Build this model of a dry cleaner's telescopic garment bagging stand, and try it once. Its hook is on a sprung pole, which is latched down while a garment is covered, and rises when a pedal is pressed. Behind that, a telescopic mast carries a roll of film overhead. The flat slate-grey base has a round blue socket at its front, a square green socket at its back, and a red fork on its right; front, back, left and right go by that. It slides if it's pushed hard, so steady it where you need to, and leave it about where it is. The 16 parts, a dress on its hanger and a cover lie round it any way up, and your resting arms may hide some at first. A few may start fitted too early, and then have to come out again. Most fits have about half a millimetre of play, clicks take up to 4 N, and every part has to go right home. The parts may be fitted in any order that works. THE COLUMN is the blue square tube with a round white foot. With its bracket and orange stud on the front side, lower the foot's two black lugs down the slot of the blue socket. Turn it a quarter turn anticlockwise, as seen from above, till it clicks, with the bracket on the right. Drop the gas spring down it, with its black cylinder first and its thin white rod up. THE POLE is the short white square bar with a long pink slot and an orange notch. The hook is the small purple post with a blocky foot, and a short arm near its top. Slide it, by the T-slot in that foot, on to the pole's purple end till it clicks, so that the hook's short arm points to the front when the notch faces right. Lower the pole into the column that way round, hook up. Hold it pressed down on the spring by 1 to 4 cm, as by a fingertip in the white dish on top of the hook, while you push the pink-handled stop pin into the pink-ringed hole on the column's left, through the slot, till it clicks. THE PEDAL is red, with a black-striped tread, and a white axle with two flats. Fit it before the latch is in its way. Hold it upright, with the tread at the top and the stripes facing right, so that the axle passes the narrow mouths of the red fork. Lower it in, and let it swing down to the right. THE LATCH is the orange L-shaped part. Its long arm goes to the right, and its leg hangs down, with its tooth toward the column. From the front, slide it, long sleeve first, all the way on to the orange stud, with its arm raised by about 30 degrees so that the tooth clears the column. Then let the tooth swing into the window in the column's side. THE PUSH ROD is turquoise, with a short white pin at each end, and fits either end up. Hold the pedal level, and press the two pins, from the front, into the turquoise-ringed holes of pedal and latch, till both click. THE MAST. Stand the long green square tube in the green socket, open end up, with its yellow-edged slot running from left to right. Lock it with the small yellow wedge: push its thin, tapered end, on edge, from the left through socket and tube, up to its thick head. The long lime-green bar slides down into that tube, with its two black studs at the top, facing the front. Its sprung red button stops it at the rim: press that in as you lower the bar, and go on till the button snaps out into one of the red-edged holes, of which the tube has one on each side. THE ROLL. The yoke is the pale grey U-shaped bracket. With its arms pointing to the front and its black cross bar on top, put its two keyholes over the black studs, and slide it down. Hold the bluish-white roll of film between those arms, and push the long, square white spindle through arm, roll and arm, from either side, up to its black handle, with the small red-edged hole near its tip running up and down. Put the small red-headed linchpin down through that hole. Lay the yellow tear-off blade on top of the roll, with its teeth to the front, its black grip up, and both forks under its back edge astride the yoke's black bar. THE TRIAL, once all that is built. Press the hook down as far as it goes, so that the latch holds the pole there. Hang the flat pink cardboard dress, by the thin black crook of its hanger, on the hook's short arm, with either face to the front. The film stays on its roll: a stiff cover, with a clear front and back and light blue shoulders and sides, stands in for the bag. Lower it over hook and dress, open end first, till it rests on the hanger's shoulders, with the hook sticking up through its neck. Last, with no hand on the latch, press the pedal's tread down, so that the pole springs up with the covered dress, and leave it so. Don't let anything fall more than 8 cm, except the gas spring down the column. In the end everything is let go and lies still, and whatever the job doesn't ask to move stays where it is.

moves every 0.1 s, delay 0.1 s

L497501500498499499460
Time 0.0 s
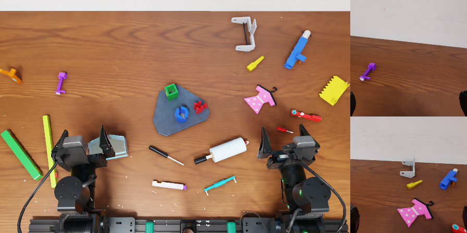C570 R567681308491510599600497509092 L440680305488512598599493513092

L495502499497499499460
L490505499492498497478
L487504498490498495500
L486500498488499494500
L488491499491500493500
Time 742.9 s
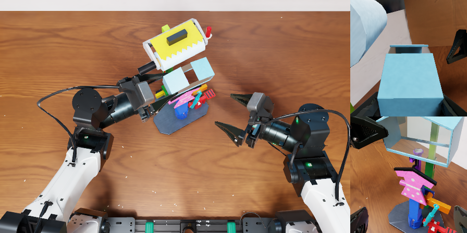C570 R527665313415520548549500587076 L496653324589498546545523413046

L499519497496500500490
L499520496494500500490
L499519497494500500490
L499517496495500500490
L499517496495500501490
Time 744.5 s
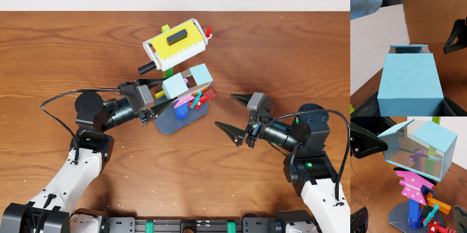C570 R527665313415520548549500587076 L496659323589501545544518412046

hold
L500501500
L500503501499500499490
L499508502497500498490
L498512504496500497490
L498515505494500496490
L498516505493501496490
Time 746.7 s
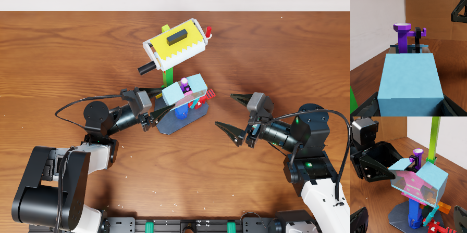C570 R527665313415520548549500587076 L495677326589500545545506411046

hold
hold
hold
hold
hold
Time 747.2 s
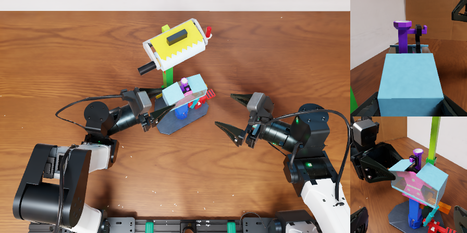C570 R527665313415520548549500587076 L495677326589500545545505411046

hold
hold
L500500500500500500530
L500500500500500500530
L500500500500500500524
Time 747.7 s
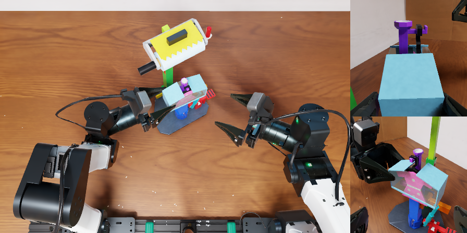C570 R527665313415520548549500587076 L495677326589499545545505411062

hold
hold
hold
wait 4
R504500502498501500460 L498500500
R508501504495503500460 L496500499
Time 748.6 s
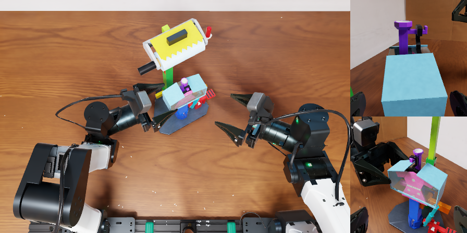C570 R527665313415520548549500587065 L495677326589499545545505411074

R516502508489505499460 L490500496
R521503512485507499464 L485500492
R523503516484509499476 L481499488
R522504517484509499500 L479496485
R520508517482509498500 L483493486
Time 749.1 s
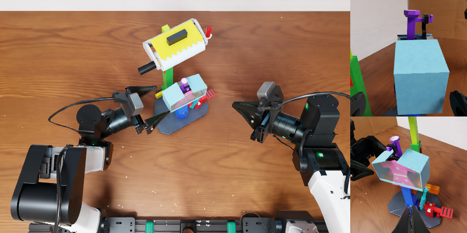C570 R534667318420532551557517580000 L489680324588501547547503412074

R519510518482510497500 L488492487503503500500
R517511519482511497500 L495493490502503500500
R516513520481512497500 L499493493502502500500
R513515519480513497500 L501493495
R511517519479513497500 L501493496
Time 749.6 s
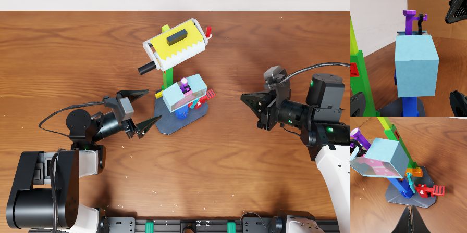C570 R540671324427548549567535565000 L484679322589500546546503411074

R508519518478514498500 L501494497
R505521518477514498500 L501494497
R502523517476514498500 L500496498
R498524516476513498500 L500497498
R494525516477513498500 L500499499
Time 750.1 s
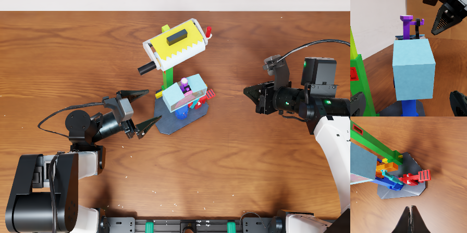C570 R544679332437564543577549541000 L485678321589499545545504411074

R492526515477514497500
R489527514477514497500
R489527514477514497500
R488527513478513498500
R486527512479513498500
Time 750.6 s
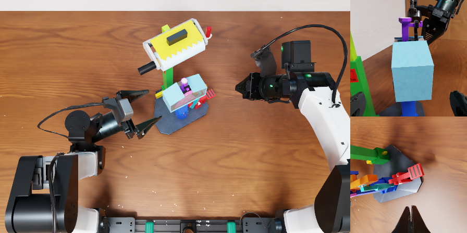C570 R540689339444577531583554514000 L485677321589499545545505411074

R484525510481512498500
R484523508483510498500
R488518504487508498500
R489515503489507498500
R489513501490506498500
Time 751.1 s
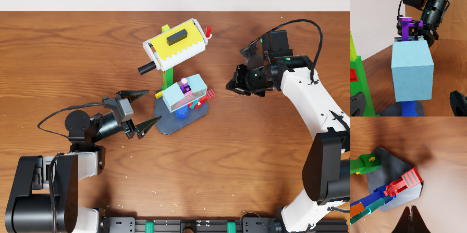C570 R536697343449584520584553493000 L485677321589499545545505411074

R489512502491505498500
R490512500492504498500
R491512500493503498500
R493509498495502498500
R492509498495502499500
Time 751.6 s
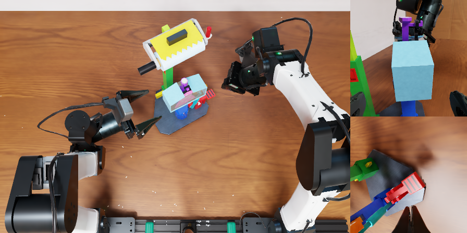C570 R533700345450585516584552485000 L485677321589499545545505411074

R492509498494502499500
R491510498494502498500
R492509497495501498500
R494507496496501498500
R495505496497501498500
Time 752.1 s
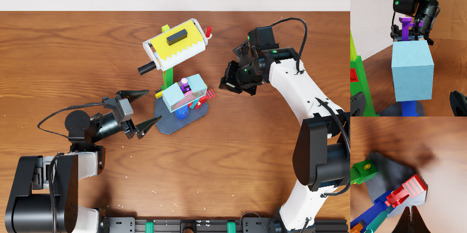C570 R532702345451586514584551481000 L485677321589499545545505411074

R496505496497500498500
R496505496
R496505496
R496505497
R498503498
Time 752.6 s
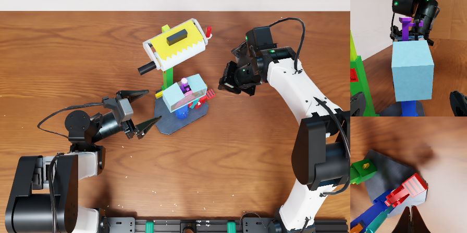C570 R531703345452587512584550480000 L485677321589499545545505411074

hold
hold
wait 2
R499502500
R498505500
R495510501
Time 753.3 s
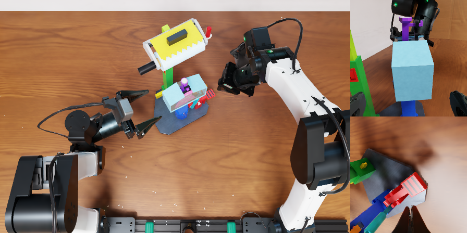C570 R530703344452587511585549479000 L485677321589499545545505411075

R493515502
R491519501
R492522498499501500500
R495519495
R498519492497501500500
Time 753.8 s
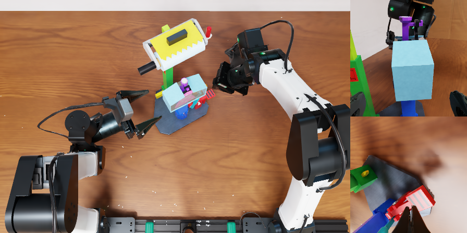C570 R527707347452587514584550481000 L485677321589499545545504411075

R498519493497501500500
R499516493
R499516492497500500500
R500515492
R501516493
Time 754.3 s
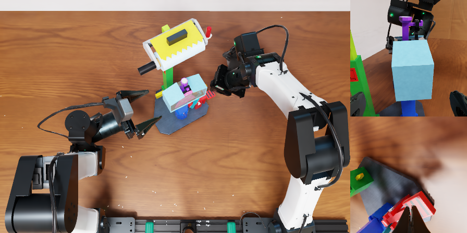C570 R526711347452586514584550480000 L485677321589499545545504411075

R500517491
R500517492
R500516491
R501514492
R501513491
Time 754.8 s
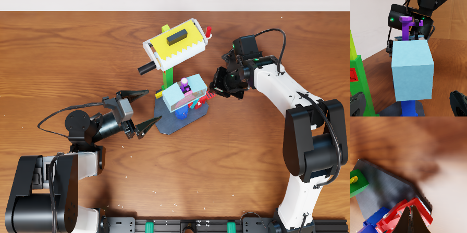C570 R526714347452586514584550480000 L485677321589499545545504411075

R501511492
R501510492
R501509492
R501509492
R500508493
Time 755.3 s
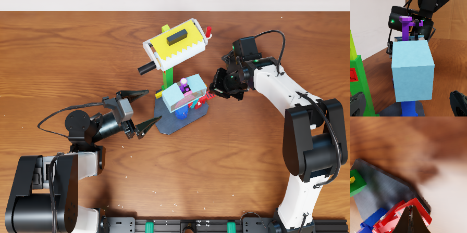C570 R526715347451586514584550480000 L485677321589499545545504411075

R500506493
R500505494
R500503496
hold
R499498502
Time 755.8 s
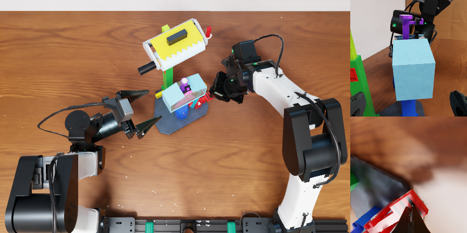C570 R526717345452587512584549479000 L485677321589499545545504411075

R499498502
R499497502
R499498502
R499497502
R499498502
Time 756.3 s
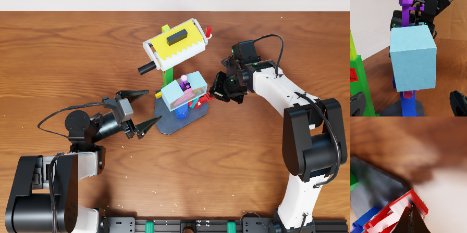C570 R526717345452587512584549479000 L485677321589499545545504411075

R500498502
R500498502
R500498502
R499498502
R500498502
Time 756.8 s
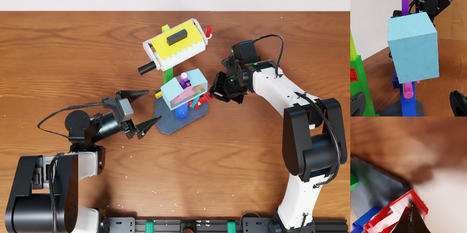C570 R526717345452587512584549479000 L485677321589499545545504411075

R500498502
R500498502
R500498502
R500498501
hold
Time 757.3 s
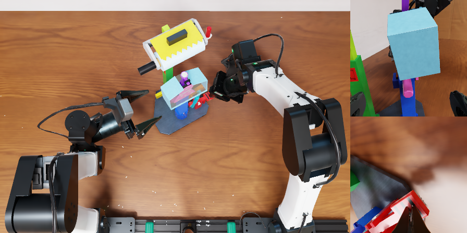C570 R526717345452587512584550479000 L485677321589499545545504411075

hold
R500498500 L498500499
R500497499 L496500497
R501492500 L490500494
R501487500 L486499490
R504479501 L484498488
R507473502 L484495486502503500500
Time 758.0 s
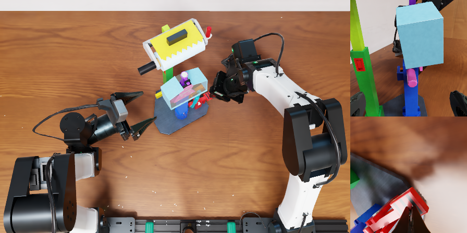C570 R526716344452587509584549478000 L480679320588500548548502412075

R511465502503501500500 L489493487503504500500
R512458503505500501500 L493492488504504501500
R516454505507500501540 L499492490504504501500
R517455506508500501540 L501493492504503501500
R515462505507500501533 L502494494503502501500
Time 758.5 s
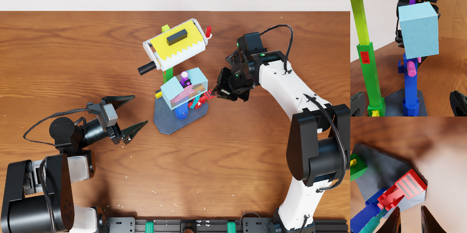C570 R529707342453588506585547476028 L476679318588500547547502412075

R512467505507499501511 L501494495503502501500
R511471504506499501505 L501493496504502501500
R511473503506499500500 L501494496504502501500
R510474503506500500500 L501495497503501500500
R510474504507500500500 L501496498
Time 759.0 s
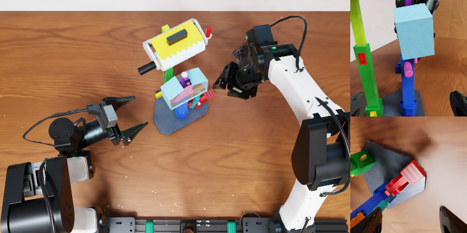C570 R532700342452588507585548476050 L476678317589500546546503411075

R509477504506500500500 L500498499
R509478504506500500500
R509478503506500500500
R510478503506500501500
R509479503506500501500
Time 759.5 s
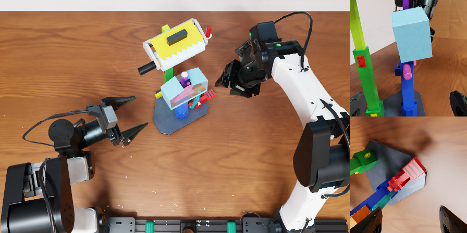C570 R533697341452588507585548476050 L476678316589499545545504411075

R507482504506500501500
R506484503506500500500
R505484503505500500500
R505485503505500500500
R505485503505500500500
R505488503505500500500
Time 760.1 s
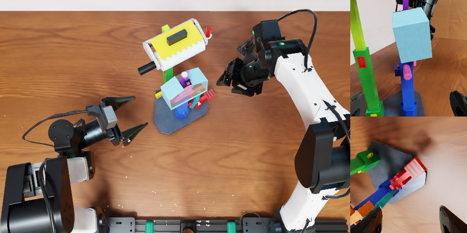C570 R534694342452587509584549477050 L476677316589499545545504411075

R504492502503500500500
R502498501
hold
hold
hold
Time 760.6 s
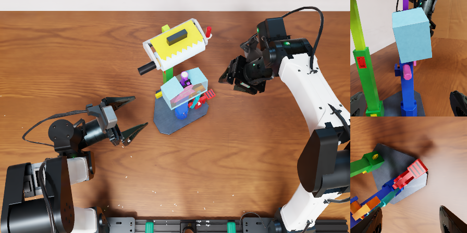C570 R535692342452587512584550479050 L476677316589499545545504411075

hold
hold
hold
hold
hold
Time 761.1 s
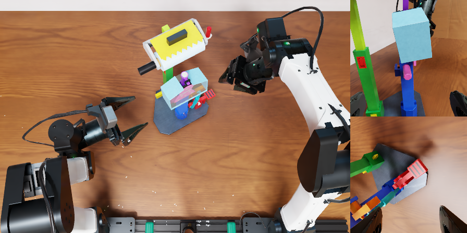C570 R535692342452587512584550479050 L476677316589499545545504411075

hold
hold
hold
hold
hold
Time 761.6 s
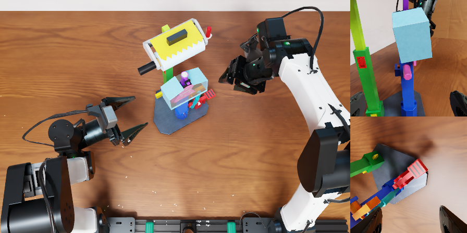C570 R535692342452587512584550479050 L476677316589499545545504411075

done
